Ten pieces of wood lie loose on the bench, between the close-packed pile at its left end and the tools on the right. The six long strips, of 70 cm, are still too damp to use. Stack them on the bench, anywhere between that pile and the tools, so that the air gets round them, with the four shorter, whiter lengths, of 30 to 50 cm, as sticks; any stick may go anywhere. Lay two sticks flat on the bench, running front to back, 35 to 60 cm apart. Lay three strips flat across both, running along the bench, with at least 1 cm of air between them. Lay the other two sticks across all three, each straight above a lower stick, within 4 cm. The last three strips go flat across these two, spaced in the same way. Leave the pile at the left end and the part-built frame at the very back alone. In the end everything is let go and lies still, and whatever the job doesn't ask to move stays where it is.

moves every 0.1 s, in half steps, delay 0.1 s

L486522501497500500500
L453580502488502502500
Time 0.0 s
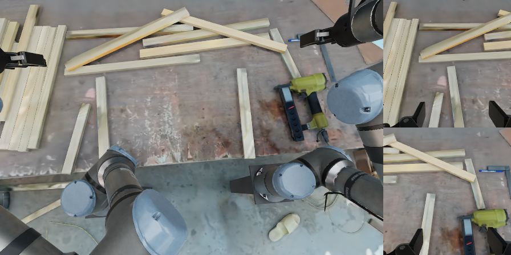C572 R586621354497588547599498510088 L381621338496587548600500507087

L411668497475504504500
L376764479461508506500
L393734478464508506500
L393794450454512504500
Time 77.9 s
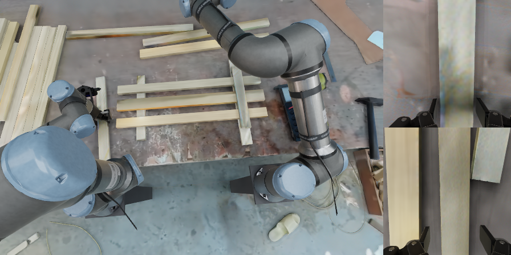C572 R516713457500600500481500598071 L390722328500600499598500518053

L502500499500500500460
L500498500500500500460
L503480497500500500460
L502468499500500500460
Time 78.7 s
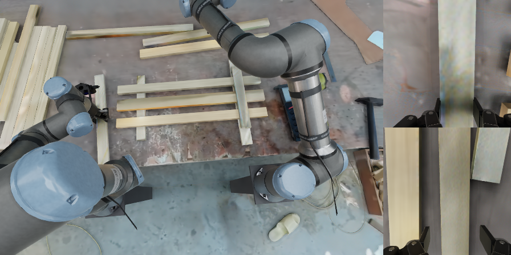C572 R516713457500600500481500598071 L391715328500600499598500518046

L541332519
L543328519
L546326519
L546326519
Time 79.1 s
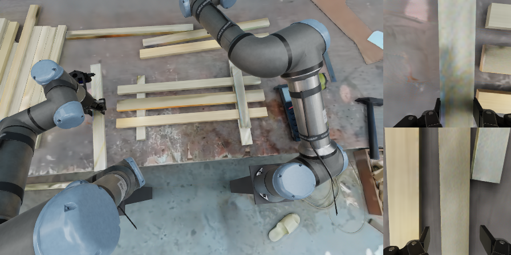C572 R516713457500600500481500598071 L395696331500600500598500518046

L546324519
L548324518
L537366514
L526408510
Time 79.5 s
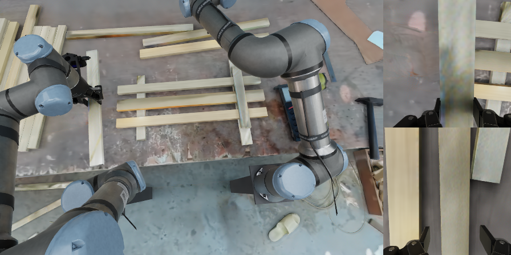C572 R516713457500600500481500598071 L401675333500600500598500518046

L515446506
L507472502
L503484500
L503490500
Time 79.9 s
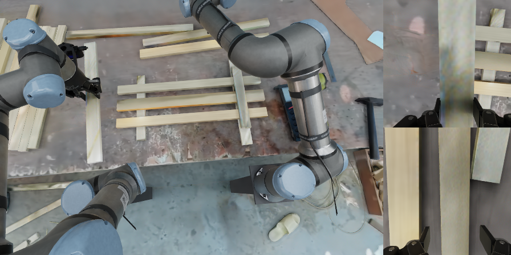C572 R516713457500600500481500598071 L403667334500600500598500518046

L500494500
hold
hold
hold
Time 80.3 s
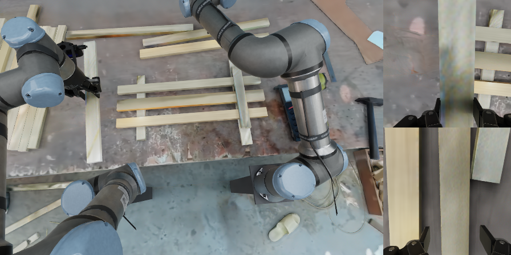C572 R516713457500600500481500598071 L403666334500600500598500518046

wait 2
L506514508
L523542528499502498490
L548584554499506498490
L581632576499510498490
L617672585499512498490
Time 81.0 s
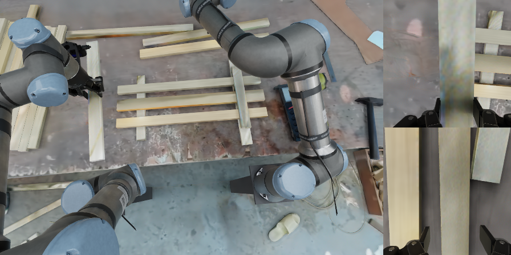C572 R516713457500600500481500598071 L406672338500600500599500516046

L645700578500514500490
L621662554500512500490
L627662537500512500490
L617646518500510500490
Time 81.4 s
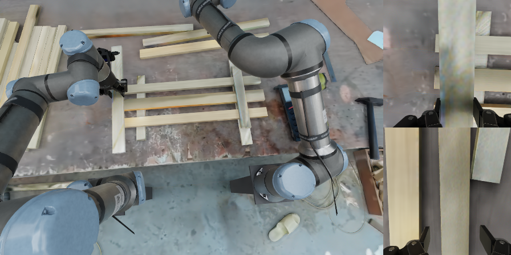C572 R516713457500600500481500598071 L419691347500600500599500511046

L599622508500508500490
L572588501498506501490
L544554498
L526530497
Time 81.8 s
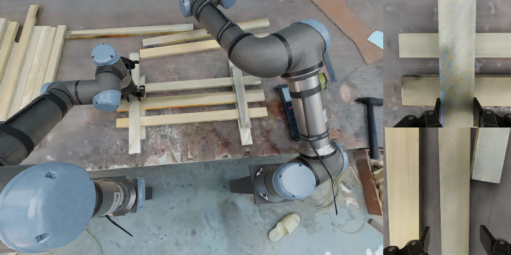C572 R516713457500600500481500598071 L431705349500600500600500508046

L513516497
L506508498
L503506497
hold
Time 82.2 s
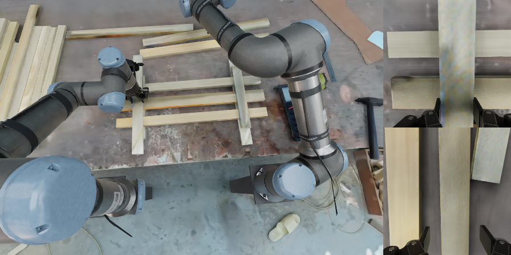C572 R516713457500600500481500598071 L433708349500600500600500507046

hold
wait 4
R498510501
R497522503
R497532503
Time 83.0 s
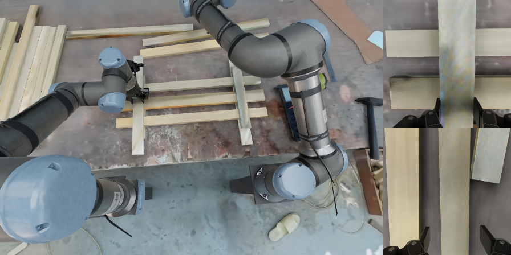C572 R516713457500600500481500598071 L434708348499600499600501507046

R497542503
R498546501 L500504500
R500546500 L500508500
R500542500 L500514500
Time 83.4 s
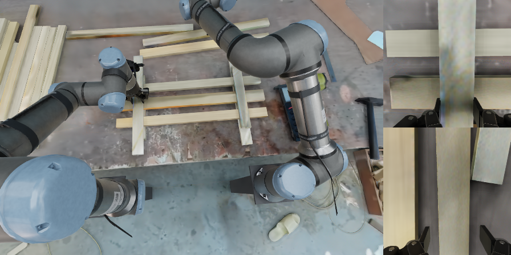C572 R516717458500600501481499598071 L434709348499600499600501507046

R499536498 L500520500
R500526497497500500489 L500522500
R500518497497500500489 L500524500
R500510497497500500480 L500520500
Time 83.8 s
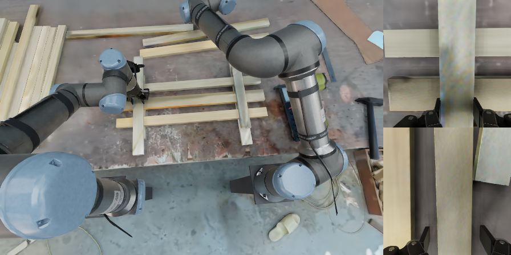C572 R516721458500600500481500598071 L433710349499600500600501507046

R500506500500500500480 L500518500
R500502500500500500460 L500512500500500500517
R500502500500500500460 L500510500500500500517
R500500500500500500460 L500506500500500500517
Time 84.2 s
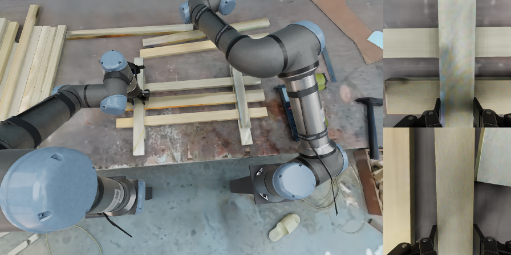C572 R516722458500600500481500598051 L433712349499600500600501507046

R502500499500500500460 L501506502499500498517
R502486499500500500460 L503490500499500498515
R502472499500500500460 L502476499
R499438486500500500460 L478440498
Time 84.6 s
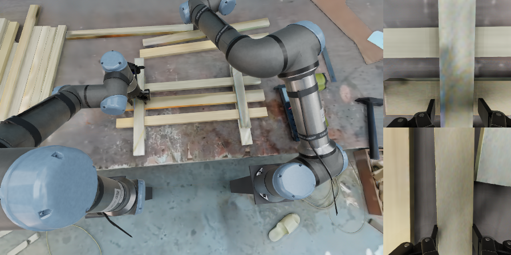C572 R516722458500600500481500598048 L433712348500600499600500507062

R496404473 L453408499
R491384451 L419392496500500500525
R485378427 L391388492500500500525
R483382409 L372390490501500502525
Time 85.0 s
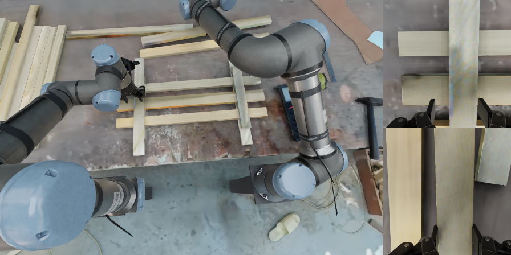C572 R516713455500600499481501598048 L429704348500600499600500507062

R481386397 L358394489501500502525
R481388390 L352396488501500502512
R480390385 L349398488
R481392384 L346398488
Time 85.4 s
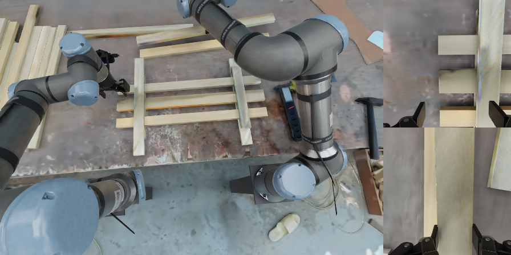C572 R513700443500600499481501598048 L412691347500600499600500507087

R485416412 L383422492
R486418409 L383422492
R486416409 L380422491
R483408399 L369414490
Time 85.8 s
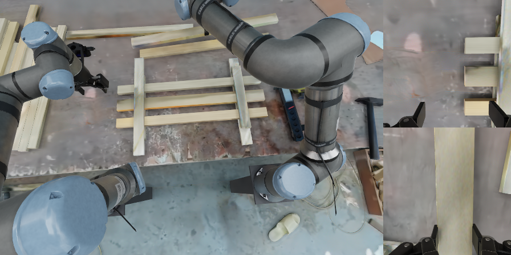C572 R512690431500600499481501598048 L396680346500600499600500507087

R486424419 L396430492
R490444443 L425450493
R494466467 L458470495
R496480483 L478486498
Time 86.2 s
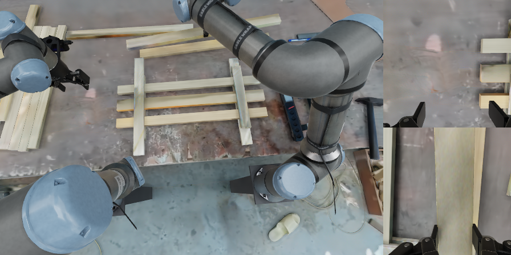C572 R510681421500600500481500598048 L384672345500600499600500507087

R498488491 L489492499
R499490496 L494496499
R500492497
R500494500
